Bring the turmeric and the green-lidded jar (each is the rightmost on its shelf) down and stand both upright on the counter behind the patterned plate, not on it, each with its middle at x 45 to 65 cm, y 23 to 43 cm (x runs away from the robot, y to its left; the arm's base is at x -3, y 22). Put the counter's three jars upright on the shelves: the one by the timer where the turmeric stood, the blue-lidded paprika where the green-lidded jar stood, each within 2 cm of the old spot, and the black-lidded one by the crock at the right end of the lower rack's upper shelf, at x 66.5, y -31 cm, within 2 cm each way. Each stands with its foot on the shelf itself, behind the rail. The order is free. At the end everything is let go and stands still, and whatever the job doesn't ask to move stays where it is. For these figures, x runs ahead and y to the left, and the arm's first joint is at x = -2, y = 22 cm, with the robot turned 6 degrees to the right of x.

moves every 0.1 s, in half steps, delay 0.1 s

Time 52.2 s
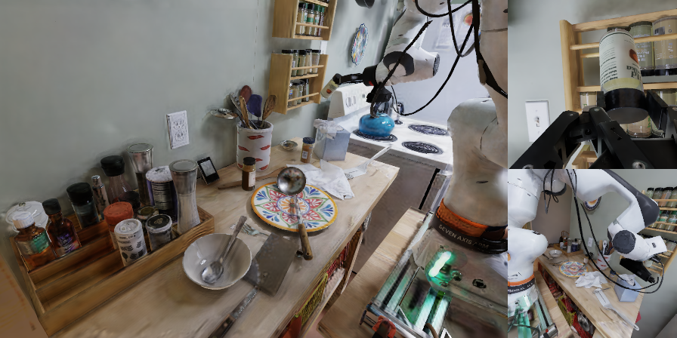C528 R595532526440524576421494439046e596461380

R524474581507480507490
R530490585504478504490
R526510574499482501490
R515524566493484501490
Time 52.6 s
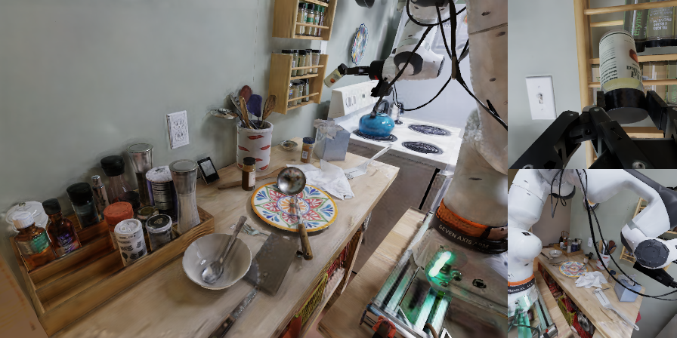C528 R601525535433514573426495433046e599463389

R498532548489488500490
R486530535489492500490
R482526525489494500490
R481520518490496501490
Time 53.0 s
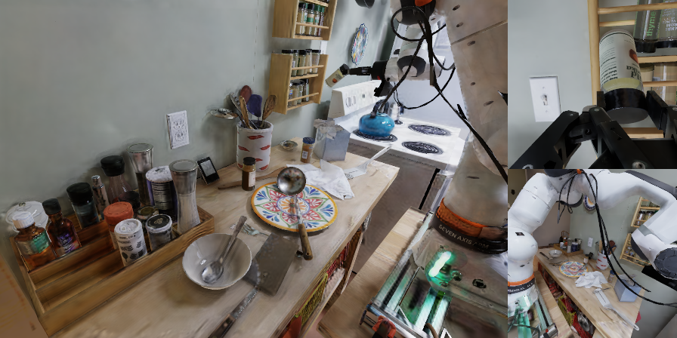C528 R604526540430515570429496430046e598468398

R484518515491496503490
R487516512491498503490
R490516510493498501490
R494512508
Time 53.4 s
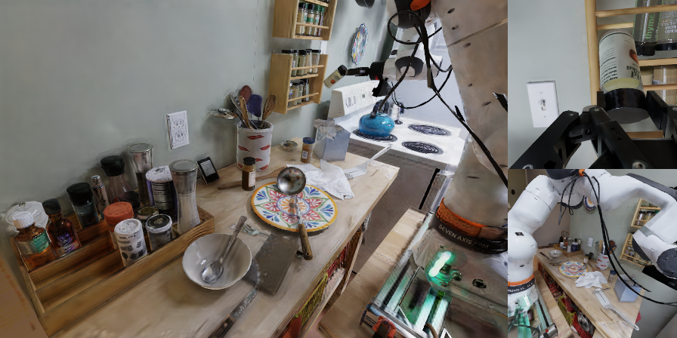C528 R602528541429516569430494429046e597470399

R496506504
hold
hold
R501494499
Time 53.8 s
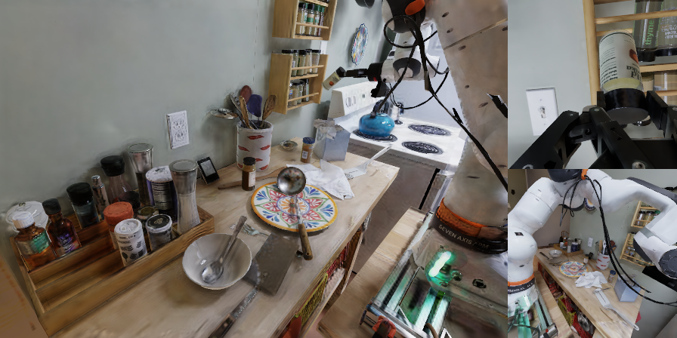C528 R601529542429518568430492429046e595471401

R501496499
R501496499
R500496497
R500496497
R500496497
R500496497
R500496497
R500496497
R500496497
R500496497
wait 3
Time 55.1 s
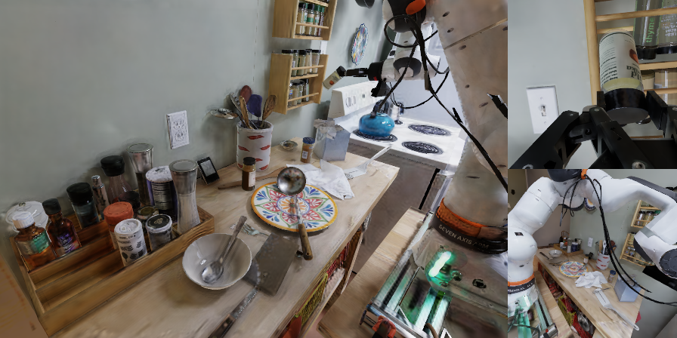C528 R602529542429517568430492429046e596471401

hold
R500504497
R499504499
hold
hold
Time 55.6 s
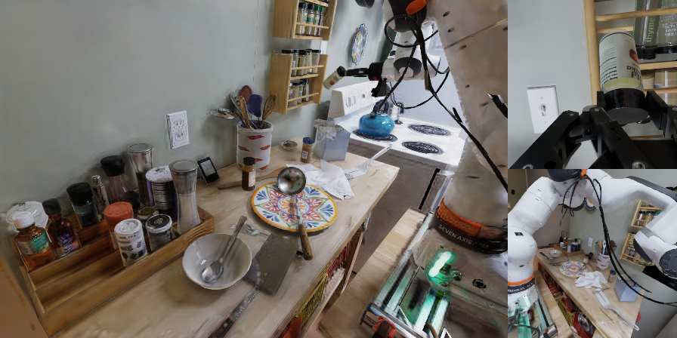C528 R602529542429517568430492429046e596471400

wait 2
R487502509
R475504520
R462506533
R455508545
R454512556
R455518564497504494490
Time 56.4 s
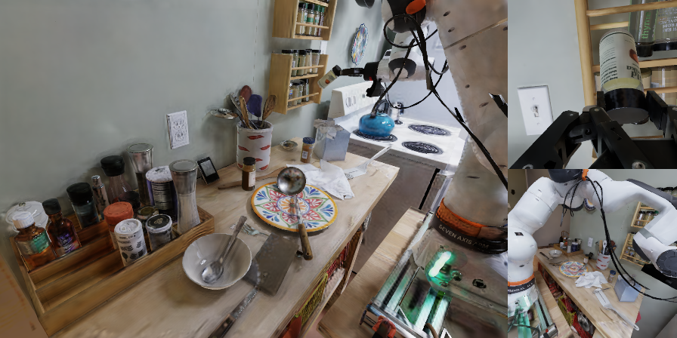C528 R596528544427515567431492428046e595472401

R460526562497504491490
R464532561496504490490
R470540556498504489490
R476546550498504486490
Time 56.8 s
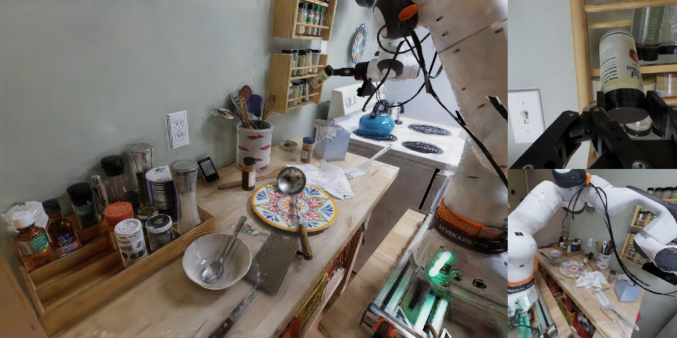C528 R589529549428515567431494428046e592475403

R480550546499504484490e481538529
R482550542501504483490e481536526
R483546540502504482490
R486544538501504480490
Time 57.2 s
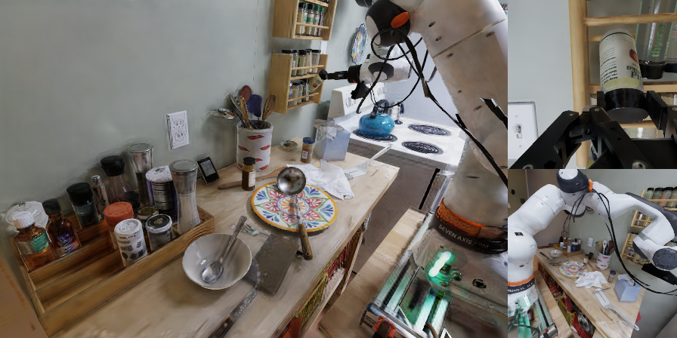C528 R584535552429519568431499428046e589478405

R487544536501504480490
R486544535501504483490
R486542535500504486490
R488540534499504490490
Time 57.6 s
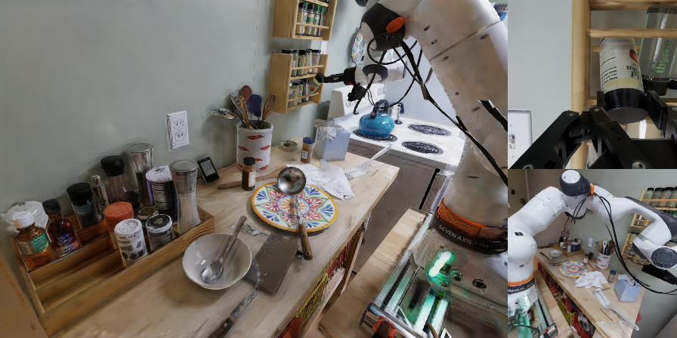C528 R582538554431523568430503428046e587480406

R489540532499504490490
R483542532497502491490
R482536533499502493490
R485530533499502493490
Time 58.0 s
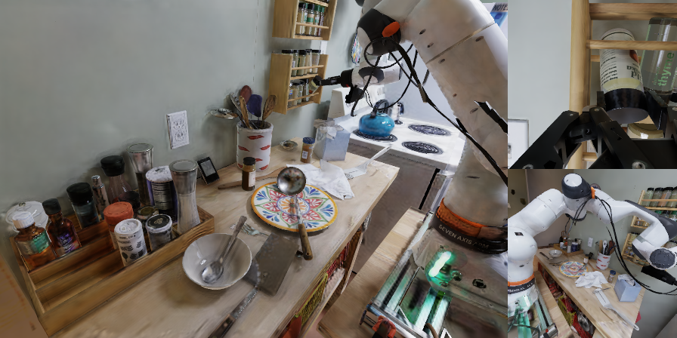C528 R580541556431524569430504429046e586483407

R490524534
R492518532
R495510530496504493490
R499504525492506488490
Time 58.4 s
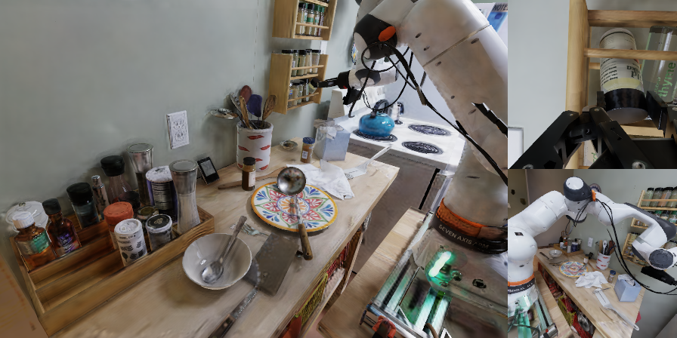C528 R578544557432526568430506428046e584484408

R501498521485506484490
R498494515481504480490
R500492511480504475490
R501494510478506474490
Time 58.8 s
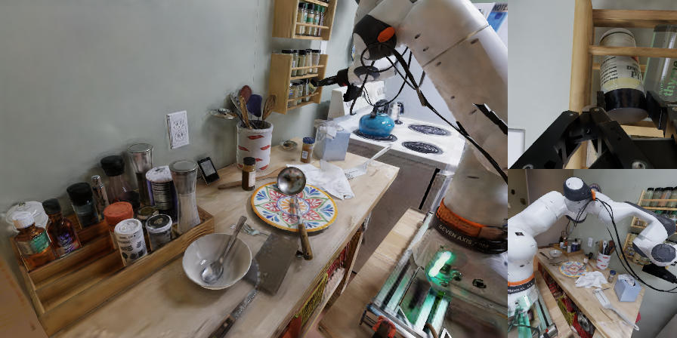C528 R578542558434532568430507429046e584484408

R501496510477506472490
R500496511475506474490
R498496515477508472490e487514504
R495498521477508472490e486520508
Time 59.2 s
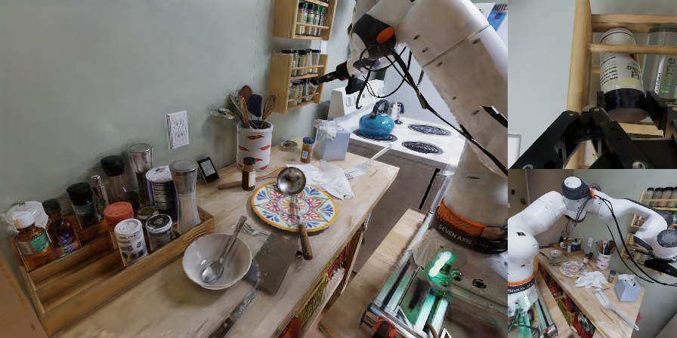C528 R578541557440548564430507429046e582484406

R498500521481508474490
R501502521485508478490
R504504521489508483490
R505504520493508487490
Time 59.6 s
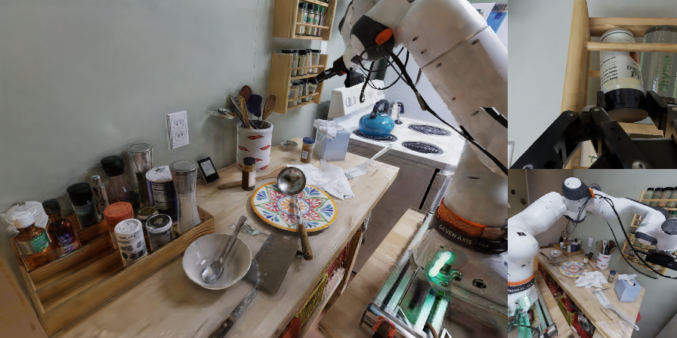C528 R577540558444556561430507429046e582484406

R506506519495506488490
R505506517496506490490
R507506516496506490490
R505506514497506491490
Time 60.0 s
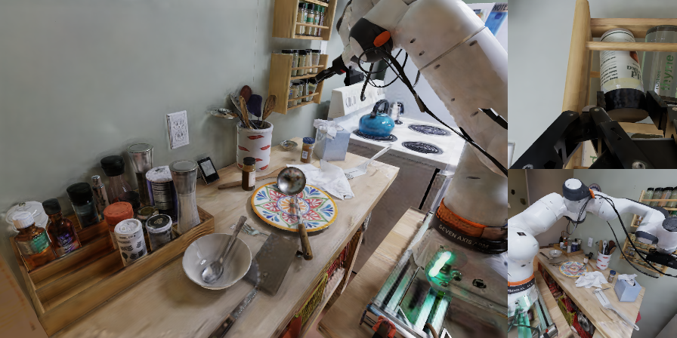C528 R577540558446558561430508429046e581485406

R502506511497504494490
R503506506
R501506501
R504506499
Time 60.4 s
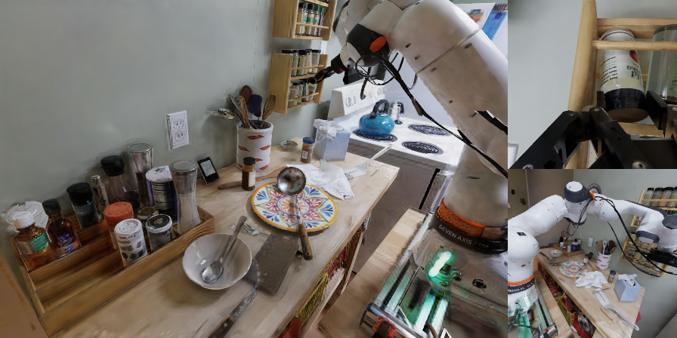C528 R577541560449561561428510431046e580487407

R503502497
hold
hold
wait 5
R497500497
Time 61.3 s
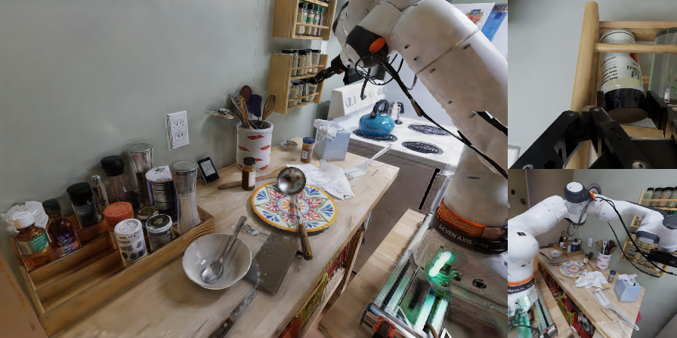C528 R578541560450561561428510431046e580488407

R497500497
R497500497
R497500497
R497500497
R497500497
hold
R499500496501498501514
R499500496
R499500496501498501506
hold
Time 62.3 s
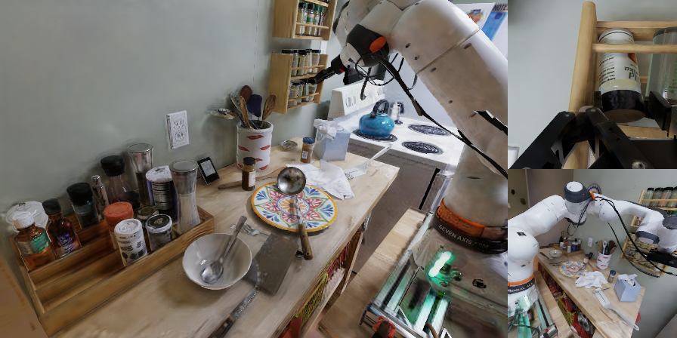C528 R577541560449561561428509431055e580487407

R516498491503500497494
R525500480
R543502458
R556500440
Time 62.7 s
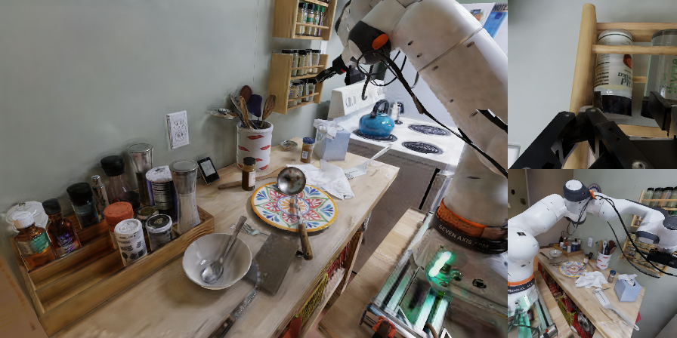C528 R579541559448560561429509430052e581485406

R541530424501504504494
R517560416501504513494
R478586427504506519500e500466462
R454598447506508521500e494484476
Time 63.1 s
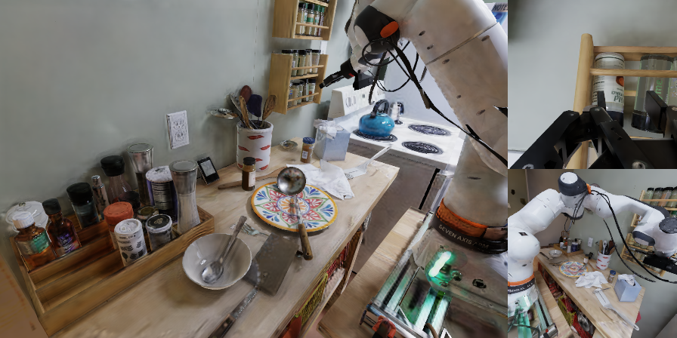C528 R585546550447559561428507431045e582480402

R449590466506508519500
R454576477507510516500
R472552488507510513500
R485536495507510510500
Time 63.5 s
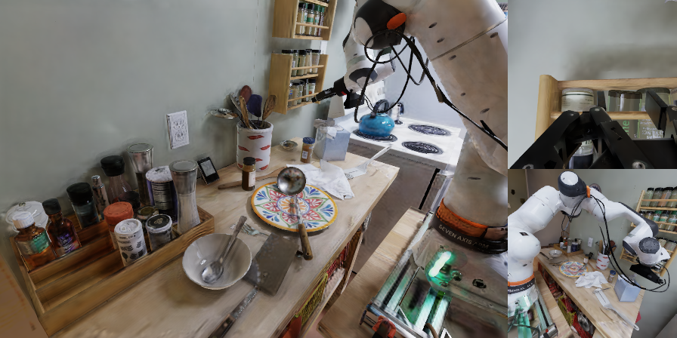C528 R576560543442552562427500432046e581479400

R500518503505508506500
R508508506504508502500
R514502509504508499500
R514500509504506499500
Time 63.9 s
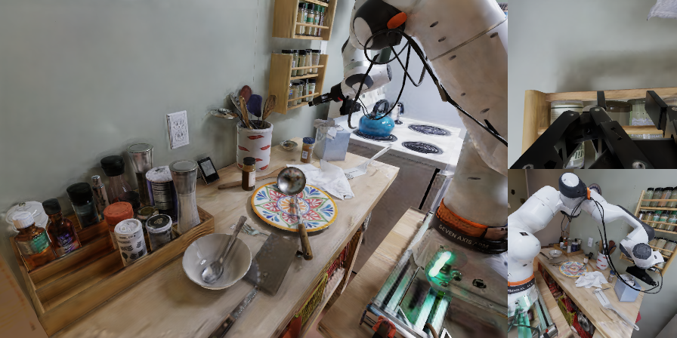C528 R573564542441550563426498432046e580480400

R514500509504506499500
R514500509504506499500
R512500508503506500500
R510502507
